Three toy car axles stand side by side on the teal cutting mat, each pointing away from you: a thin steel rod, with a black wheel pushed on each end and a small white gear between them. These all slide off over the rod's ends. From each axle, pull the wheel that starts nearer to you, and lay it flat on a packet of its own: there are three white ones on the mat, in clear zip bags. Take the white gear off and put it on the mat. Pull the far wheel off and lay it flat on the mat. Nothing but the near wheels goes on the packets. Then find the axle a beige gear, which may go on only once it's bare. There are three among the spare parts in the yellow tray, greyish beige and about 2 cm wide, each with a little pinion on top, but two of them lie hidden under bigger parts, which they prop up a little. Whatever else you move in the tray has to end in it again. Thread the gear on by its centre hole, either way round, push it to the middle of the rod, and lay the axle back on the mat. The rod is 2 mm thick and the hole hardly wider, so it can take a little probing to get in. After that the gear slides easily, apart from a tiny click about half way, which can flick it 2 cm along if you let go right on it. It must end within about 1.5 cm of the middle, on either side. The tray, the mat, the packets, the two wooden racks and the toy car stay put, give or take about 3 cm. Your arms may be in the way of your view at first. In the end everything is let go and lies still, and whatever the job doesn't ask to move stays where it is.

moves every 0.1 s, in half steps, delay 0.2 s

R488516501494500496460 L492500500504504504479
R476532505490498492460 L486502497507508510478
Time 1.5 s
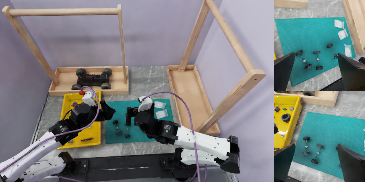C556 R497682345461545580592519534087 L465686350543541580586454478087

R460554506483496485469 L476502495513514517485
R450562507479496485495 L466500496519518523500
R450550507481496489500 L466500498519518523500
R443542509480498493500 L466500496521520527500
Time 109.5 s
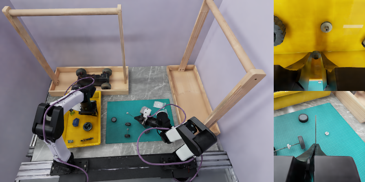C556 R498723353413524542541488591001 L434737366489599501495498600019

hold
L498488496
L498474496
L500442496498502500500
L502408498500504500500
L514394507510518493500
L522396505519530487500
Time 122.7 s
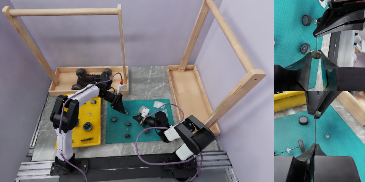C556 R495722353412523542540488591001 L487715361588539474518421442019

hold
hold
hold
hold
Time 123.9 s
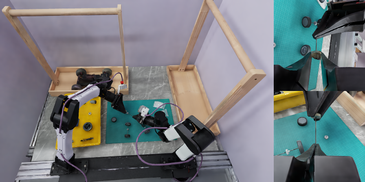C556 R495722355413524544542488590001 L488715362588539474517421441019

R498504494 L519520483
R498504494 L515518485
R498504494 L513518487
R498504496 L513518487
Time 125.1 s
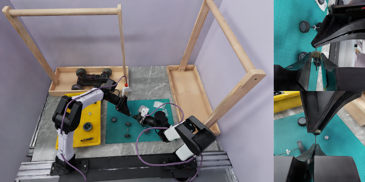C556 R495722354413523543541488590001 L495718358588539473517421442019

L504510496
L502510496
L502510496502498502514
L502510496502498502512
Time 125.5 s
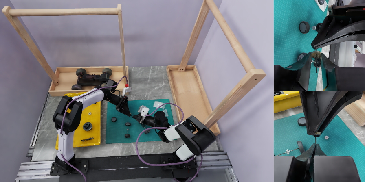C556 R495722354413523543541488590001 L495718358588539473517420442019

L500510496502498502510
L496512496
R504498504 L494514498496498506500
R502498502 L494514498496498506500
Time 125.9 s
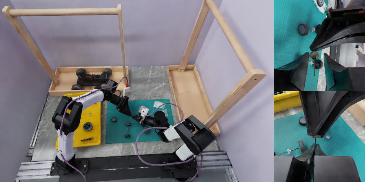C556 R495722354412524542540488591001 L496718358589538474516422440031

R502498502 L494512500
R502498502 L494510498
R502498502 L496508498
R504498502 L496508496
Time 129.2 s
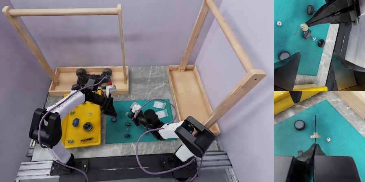C556 R486723359425538554557495582001 L473707354586550496531440426065

R482542549463554476500 L461458512556468511500
R484542545463554476500 L461454512556468511500
R482538543463554476500 L463456512554468511500
R484540541465552476500 L463458510554468511500
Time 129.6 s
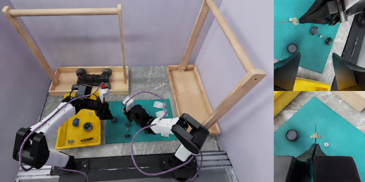C556 R480726366443553562573500568001 L467703351582554518544461419065

R486544537465552476500 L464458506552468511500
R497556528471542479500 L464456506554468511500
R503562518479534481500 L462452508554466511500
R512558509487524485500 L462454508552466509500
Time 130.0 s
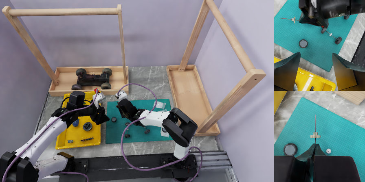C556 R474729372461567564586502551001 L461699348575553539555483418065

R510546506492516492500 L463456510548468506500
R501526510496510496500 L469460514540472504500
R495514514500508500500 L473464519536474504500
R495514514502506500500 L477464519532478502500
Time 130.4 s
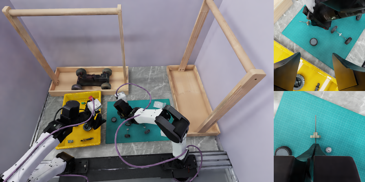C556 R477737372470573561590499544001 L457696345568547557563503423065

R495514514502506500500 L479466517530480502500
R493512514502506500500 L479464515530480502500
R493512514502506500500 L481462515530482500500
R493514514502506500500 L485466517526486499500
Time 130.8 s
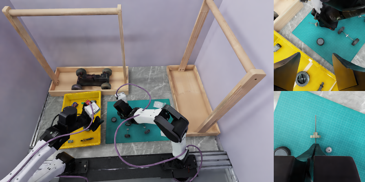C556 R477738372471574561590499544001 L454694344563543564567511427065

R493514514504506502500 L489468519520488497500
R493512514504504502500 L493470520516490497500
R493508514504504502500 L497472518514492495500
R495510512 L499470516514494495500
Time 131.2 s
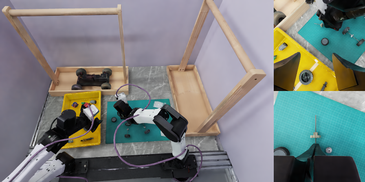C556 R477739372471574561590499543001 L452693344559541569570517430065

R497512510 L501470516514494493500
R497512510 L501472514512494493500
R497514510 L501480510510496495500
R498512508 L502488506504498496500
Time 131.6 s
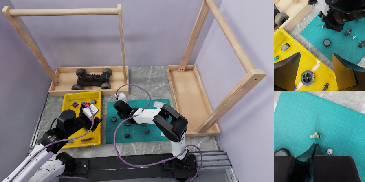C556 R476739372471573562590500543001 L452691345558537572571519432065

R498502508 L500496504
R500500504500502500526
R500500502500502498526
R500500502500502498521
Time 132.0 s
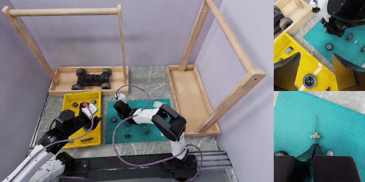C556 R476740373472573563591499542004 L452689346558534574572521434065

hold
hold
hold
hold
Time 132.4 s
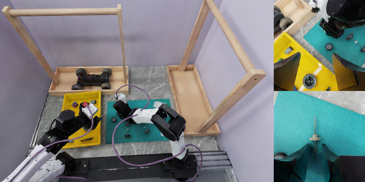C556 R476740374472572563591499541026 L452689346558534574572521434065

hold
hold
hold
hold
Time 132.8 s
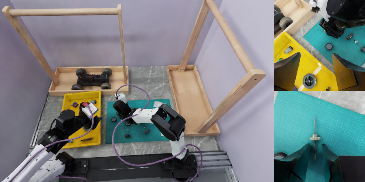C556 R476740374473573563591498541026 L452690346558535574572520434065

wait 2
R504492490
R507484482
R513458473
R518432463
R524408453496508502518
R527394449494516504518
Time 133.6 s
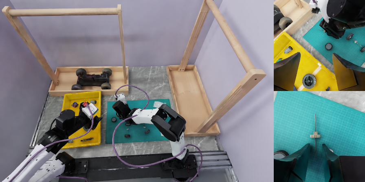C556 R477738371474574562591497542026 L452690346558535573572520433065

R533426440486532499513
R535458432480542499500
R537486448482536497500
R545502448482536495500
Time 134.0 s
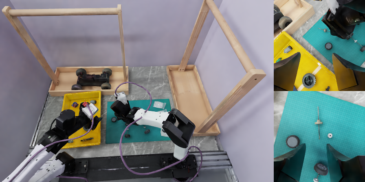C556 R477726363478576561594500534044 L452690346558535573572520433065

R542500458484536495500
R532492460488536499500
R521488471492528500500
R523494475492526500500
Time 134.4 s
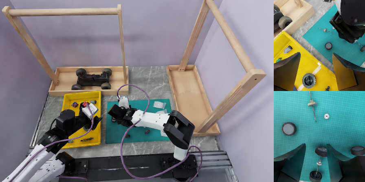C556 R482727355490583556598499519044 L452690346558535573572520433065

R523498481494524498500
R521500481494522498500
R519500481494518498500
R519504483494518496500
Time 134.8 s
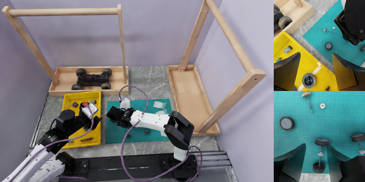C556 R484727351495585553600500509044 L452690346558535573572520433065

R519506485494516496500
R517506483494516496500
R515504487496512496500
R512502493498510496500
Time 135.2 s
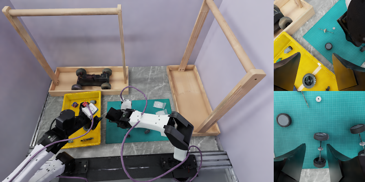C556 R485727349499586550600500502044 L452690346558535573572520433065

R510502499500506496500
R510502501
R510502503
R508502502
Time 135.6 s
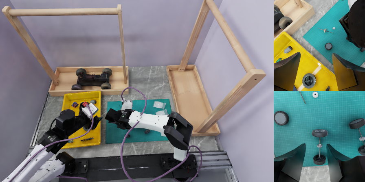C556 R485727347501587549600500499044 L452690346558535573572520433065

R508502502
R506502502
hold
hold
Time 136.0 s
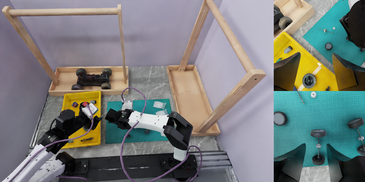C556 R486727347502587549600499498044 L452690346558535573572520433065

hold
hold
R500510500500500500484
R502522500500500500484
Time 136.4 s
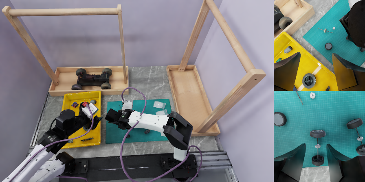C556 R487727348503587550600498498044 L452690346558535573572520433065

R502534500500500500489
R502544500
R506544498
R504540498
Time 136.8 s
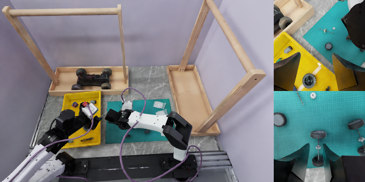C556 R486730348503587550600498498028 L452690346558535573572520433065

R502532500
R500530500
R502530500
R504532498
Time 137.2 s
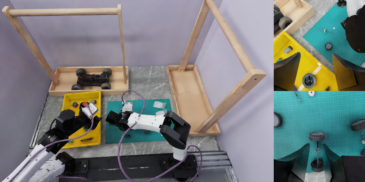C556 R486733348503587550600498498028 L452690346558535573572520433065

R506526498
R506524498
R506522498
R506520498
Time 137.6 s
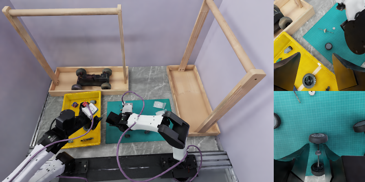C556 R486736348503587550600498498028 L452690346558535573572520433065

R508520496
R508516496
R508516496
R508514496
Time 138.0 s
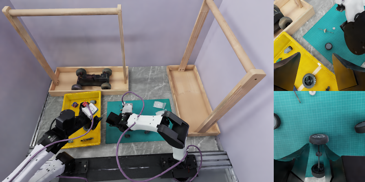C556 R486737348502587550600498498028 L452690346558535573572520433065

R508514496
R508512498
R504506500
R500502500500500500472
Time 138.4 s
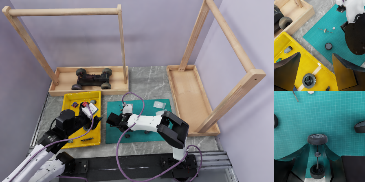C556 R487738348503587550600498498028 L452690346558535573572520433065

R498500502500500500472
R500500500498500500483
hold
hold
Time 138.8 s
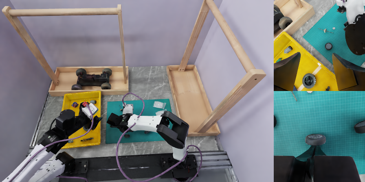C556 R487738348503587550600498498001 L452690346558535573572520433065

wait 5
R498484500
R498470498
R500440500
R498414502498500504499
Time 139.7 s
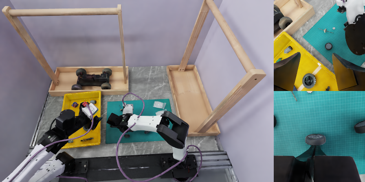C556 R487738347504587550600497498001 L452690346558535573572520433065

R498418504
R515418513488508509499 L524502499504500498500
R537422524475518513499 L548506498508502494500
R545438528469522512499 L574510500512502491500
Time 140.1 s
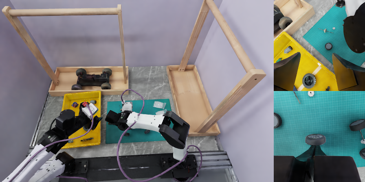C556 R487731348504587549600497497001 L452690346558535573572520433065

R545452524467520514499 L584518504513500489500
R536468510467516514499 L582528510513494487500
R520474495475508515499 L555520515511490489500
R514474499475508515499 L555512515515488485500
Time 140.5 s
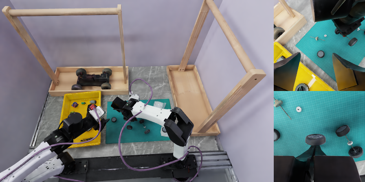C556 R495726356508593535598499482001 L467690344565530570567521429065

R516476505475508515499 L561506513517490483500
R521476515473512517499 L576508510519492481500
R517480513479510513499 L560508505515494485500
R520488509475510513499 L556510509513492485500
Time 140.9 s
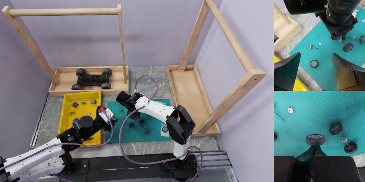C556 R499724358505597524597502475001 L478692345567522571568522430065

R518494507473508511499 L558504507515492481500
R519494511469510512499 L576502504517494479500
R516492509475508511499 L560506499515496483500
R520490509473510513499 L556500507515494483500
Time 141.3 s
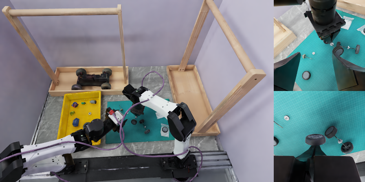C556 R503725362503599514594502466001 L490696345567517572568523431065

R518488505473510513499 L549488515517494479500
R516488507473510515499 L553494517515494483500
R514488507475508513499 L549490513515498485500
R514490503477508511499 L539478516515498485500
